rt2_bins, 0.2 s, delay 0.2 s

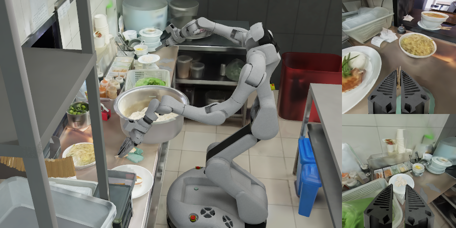R 470 -593 276, 71 -35 -61, -45 -89 0, 44. L 548 361 67, 57 30 -76, 48 -87 2, 11. Base. Camera 64 2137 1491, 10 -84 -54, -99 -12 0

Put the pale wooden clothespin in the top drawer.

0 128 128 128 128 128 128 161 130 147 136 121 121 120 243 128 128 128
